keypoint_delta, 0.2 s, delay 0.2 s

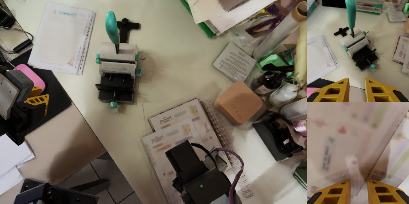R 100 733 -51, 1 100 -2, 73 -2 -68, 15. L -221 504 133, 53 58 62, 76 -1 -64, 13. Camera 758, 0 97 23, 100 0 0

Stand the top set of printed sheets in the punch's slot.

R517487494493498505487502512 L500500500497500503503500497
